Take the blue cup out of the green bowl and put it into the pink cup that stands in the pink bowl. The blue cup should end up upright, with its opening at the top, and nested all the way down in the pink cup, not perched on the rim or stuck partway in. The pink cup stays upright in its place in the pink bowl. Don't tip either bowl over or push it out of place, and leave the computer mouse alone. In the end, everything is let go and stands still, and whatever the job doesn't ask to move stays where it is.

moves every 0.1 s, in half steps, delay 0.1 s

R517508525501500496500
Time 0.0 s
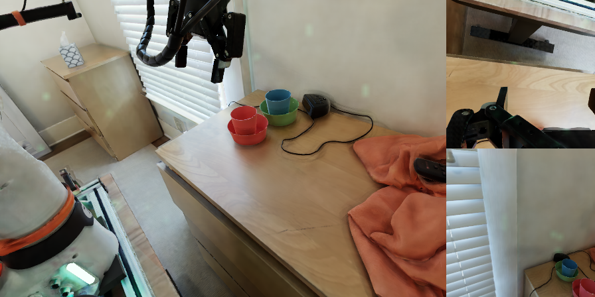C538 R477543354467593486428485568088e401443307

R532516549503500492500
R533516552503500492500
R539518564503502492500
R548520576505504491500
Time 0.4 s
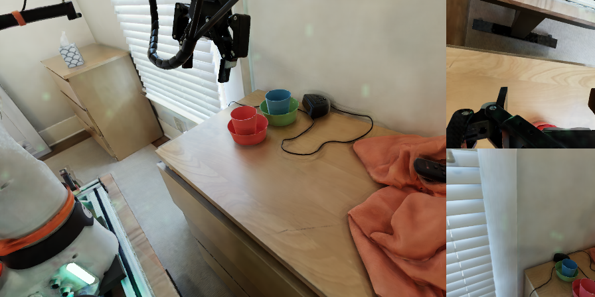C538 R480545358470594486427487567088e403443308

R555522587506504489500
R544516570504504493500
R545518573503504492500
R550520576504506493500
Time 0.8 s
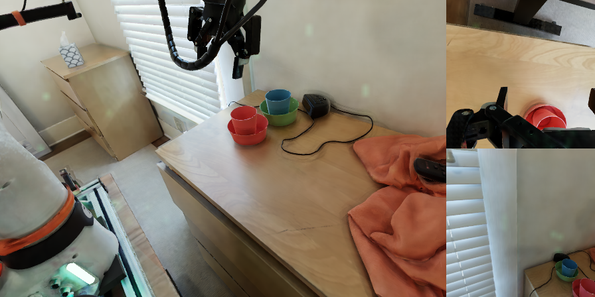C538 R486549367475596488426489566088e408443313

R555524587506506489500
R544520570504506493500
R543524572504504493500
R546528575504504493500
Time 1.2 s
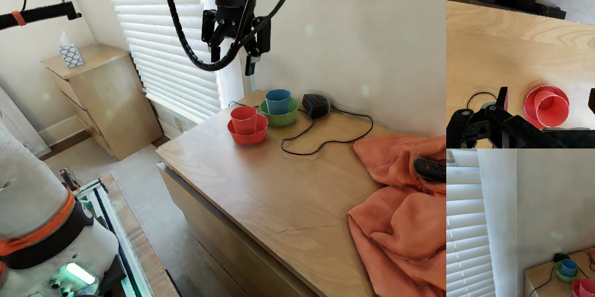C538 R492553377480597490426491567088e414443318

R554532584506504489500
R542526569504504493500
R542530569504506493500
R546532575505506491500
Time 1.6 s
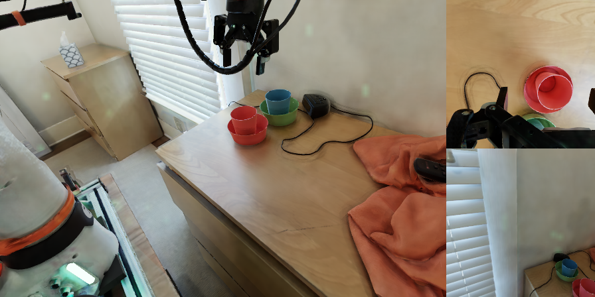C538 R498557386485599492426493566088e420444324

R552538581506506489500
R540530567504504493500
R540536567504504493500
R545540571505504491500
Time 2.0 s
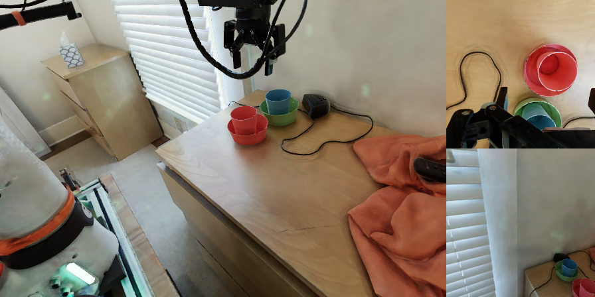C538 R504562394489599495426495567088e425446329

R548546576506504489500
R540538562503504492500
R535538557503504492500
R536534550503504492500
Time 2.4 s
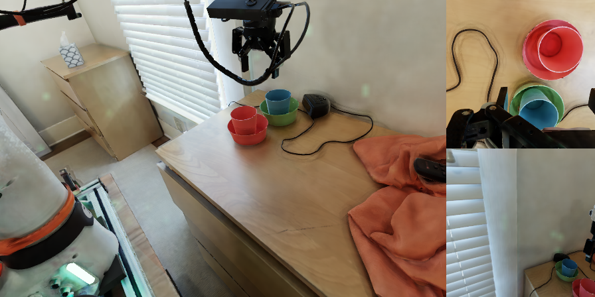C538 R509569403493600497426497567088e431449335

R535532546503504492500
R531528540500504494500
R525520532
R522516529500502494500
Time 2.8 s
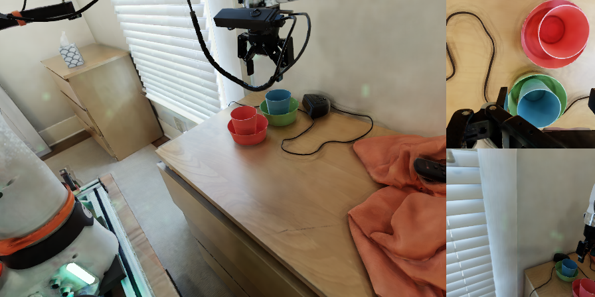C538 R512573407496600499427497568088e434451339

R521514524500502494500
R520514522500502494500
R520514522
R518514521
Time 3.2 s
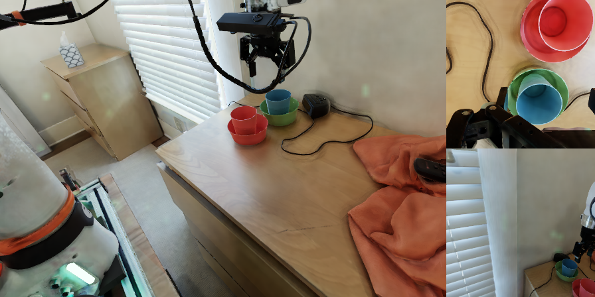C538 R514576410497600500427498568088e436452341

R518512521
R516512520500502494500
R516508516
R513506513
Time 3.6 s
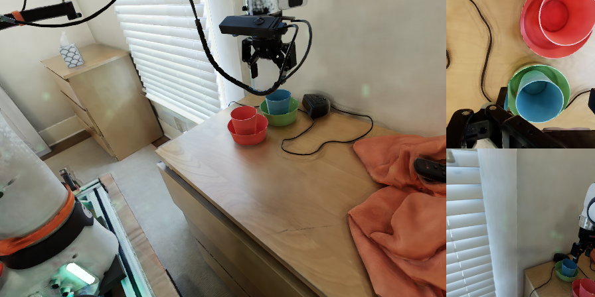C538 R515577412498600500427498568088e437453342

R509502510
R510500508
R510500508
R508500507
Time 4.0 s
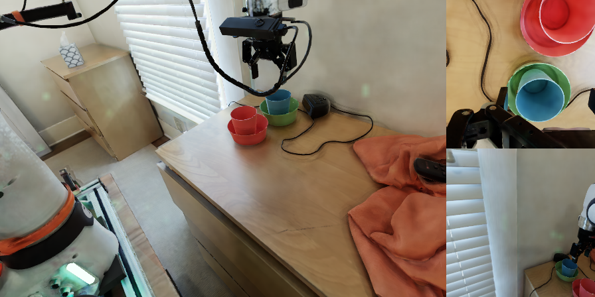C538 R515578412499600500427499568088e438454343

R508502507
R504502506
R503502503
hold
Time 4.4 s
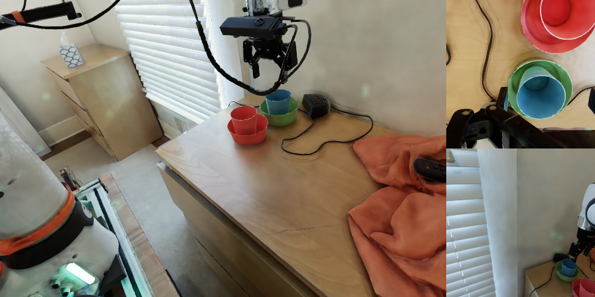C538 R516578413500600500427500569088e438454343

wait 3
R501520504
R501542511
R502564511
R502578513
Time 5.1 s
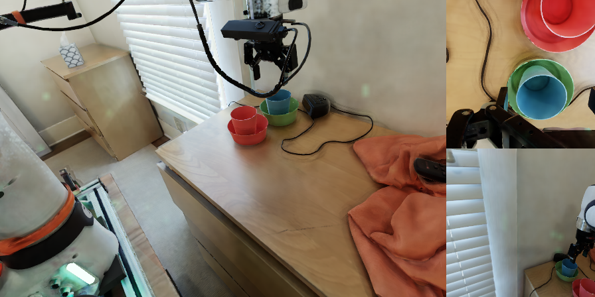C538 R517580414500600500427500569088e439455344

R504578512
R509572511
R514554515
R517540519
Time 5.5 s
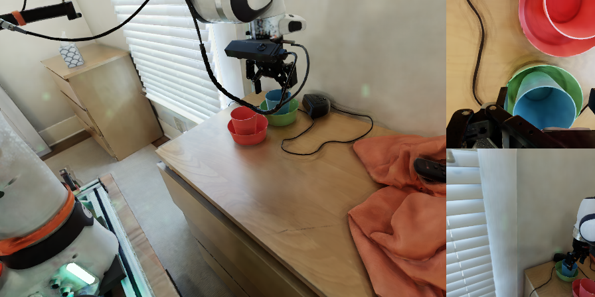C538 R517591415500600500427500569088e443459349

R519526524
R523518527
R521510526
R519508524
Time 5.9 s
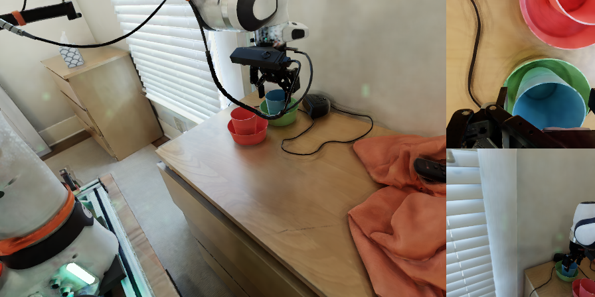C538 R520597418501600500427501569088e447463352

R513504517
R509502511
R504502506
hold
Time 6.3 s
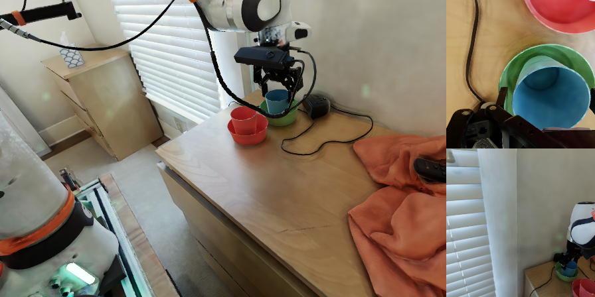C538 R522597421502600501427501569088e449465354

R498500499
hold
R496498499
R494498498
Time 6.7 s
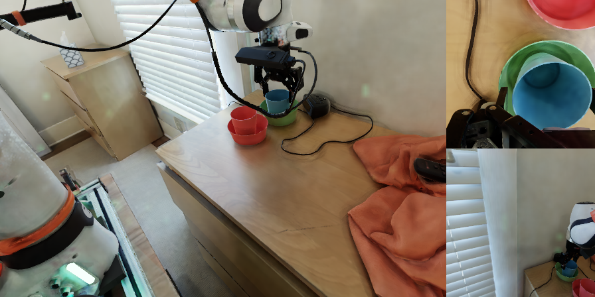C538 R523598422502600501427501569088e449466354

R496498499499500504460
R496498499499500504460
R498500499499500502460
R498500499499500502460
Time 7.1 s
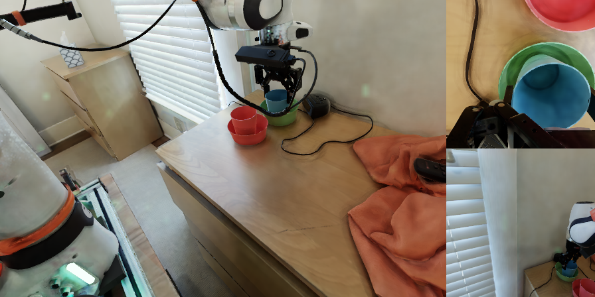C538 R522597421500600500427501569077e449466354

R500502500500500500460
R500500500502500501460
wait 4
R500476500
R500450500
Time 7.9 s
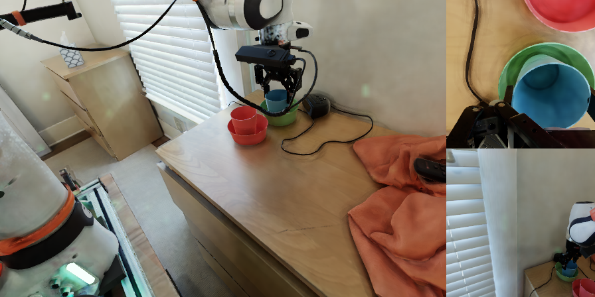C538 R522597421500600499427500569076e449466354

R496404499
R492362493
R468344476
R444344460
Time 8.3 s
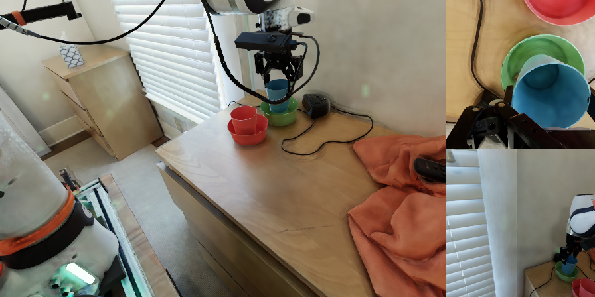C538 R523586422500600500428500569076e446462351

R420394443
R403442431
R395480424
R414496437
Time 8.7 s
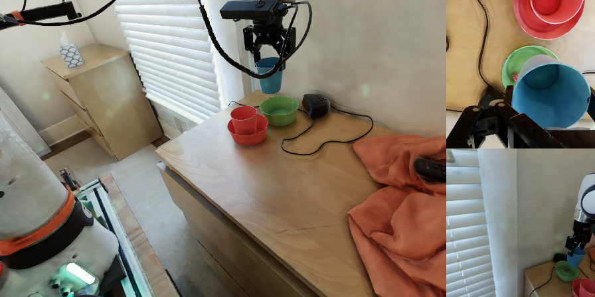C538 R515570417499600500427499568076e437453343

R426500445
R435500454
R442500459502502494490
R447498465502502494490
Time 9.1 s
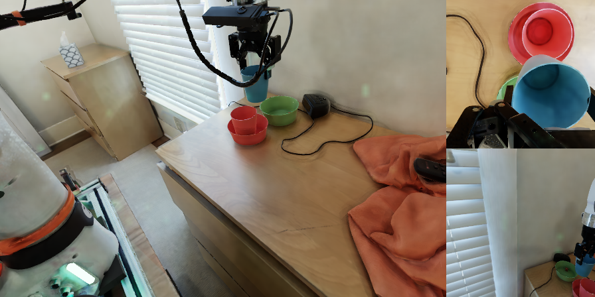C538 R506571411497600499427499568076e431450338

R460494474504502495490
R467494478504500493490
R471494479504500493490
R472496482504502493490
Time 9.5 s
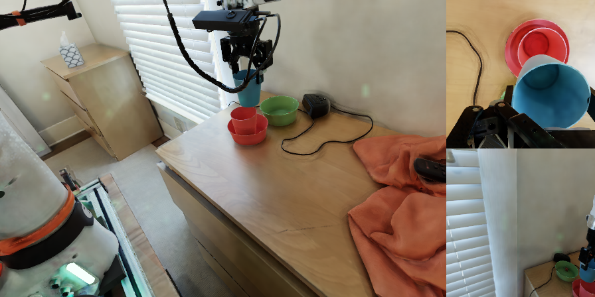C538 R501572407497600498427499568076e427448334

R472496484502502494490
R474496485502502494490
R475496485504500495490
R477496486504500493490
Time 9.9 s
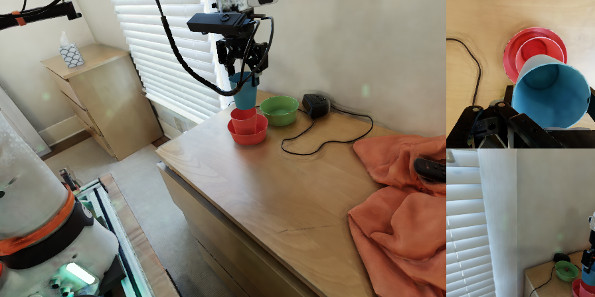C538 R498572405497600498427499568076e426447333

R481496487504500493490
R484494490504500493490
R487494494504500495490
R491494495502500494490
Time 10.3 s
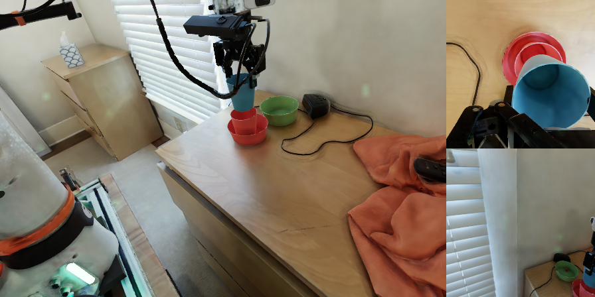C538 R496573404497600499427499568076e424446332

R492494497502500494490
R492494497502500494490
R493494496
R496494494
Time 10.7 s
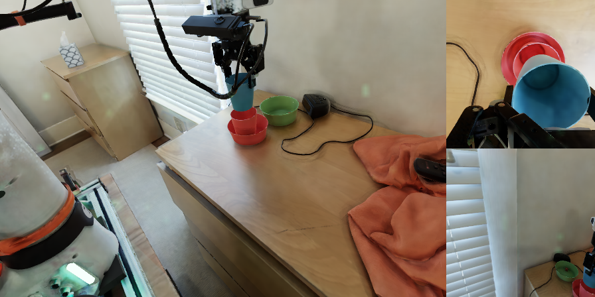C538 R495572404498600499427499568076e424446331

R500496494
R504498495
R506500496
R504502499
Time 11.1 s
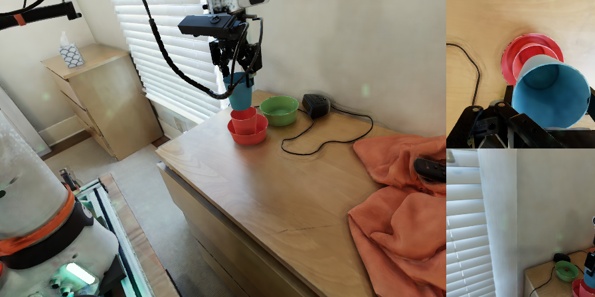C538 R495571403500600500427500568076e422445330

R504502501
R501502503
hold
hold
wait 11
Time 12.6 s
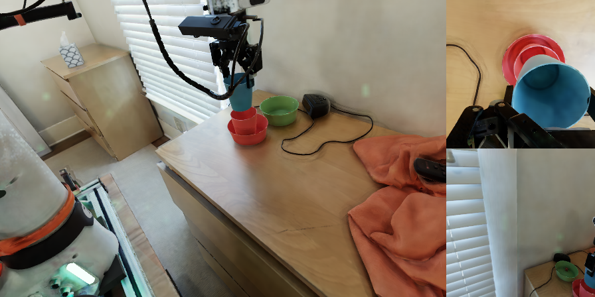C538 R495572403500600499427500568076e422445330

hold
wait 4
R501518498
R503536497
R503558497
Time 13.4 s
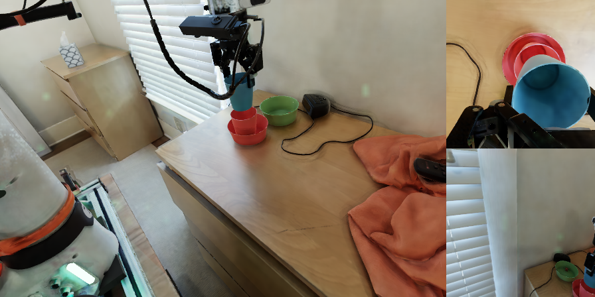C538 R495572403500600499427500568076e423446330

R501574496
R499578496
R498576495
R496562494
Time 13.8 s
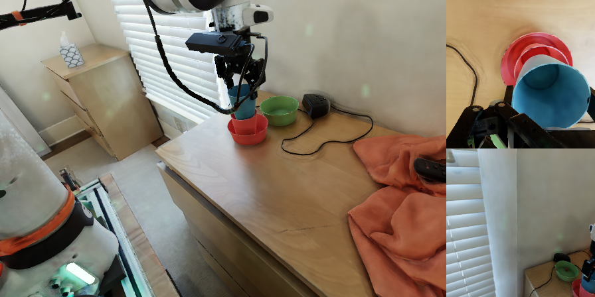C538 R496582404500600499427500569076e428448335

R496550494
R496534494
R496524494
R494514494
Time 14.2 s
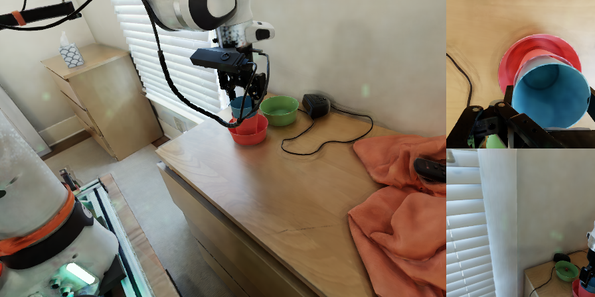C538 R496590404499600499427500569076e431450339

R494510494
R494506494
R494504494
R494504494
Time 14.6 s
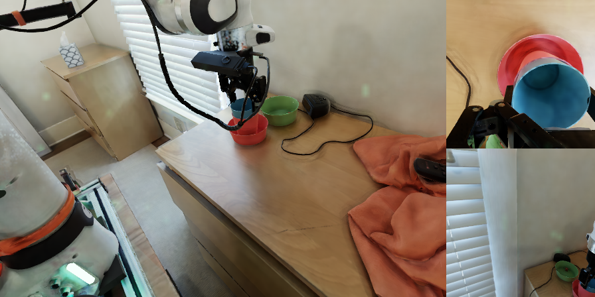C538 R496591404500600499427500569076e432451340

R494502494
R494502494
R494500494
R496498494502500501514
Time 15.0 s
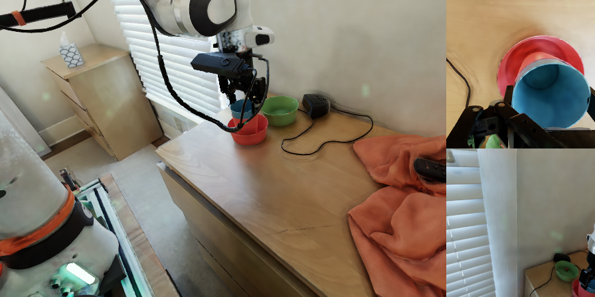C538 R496592403500600499427500569076e432451340

R497496497502500501512
R497496497502500501512
R499496497502500501506
R499496497
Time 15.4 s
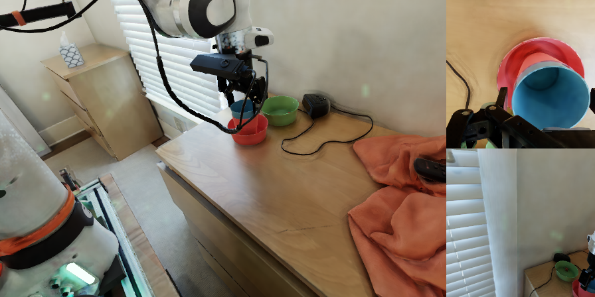C538 R496592403500600499427500569088e432451340

R500496500
R500496500
hold
hold
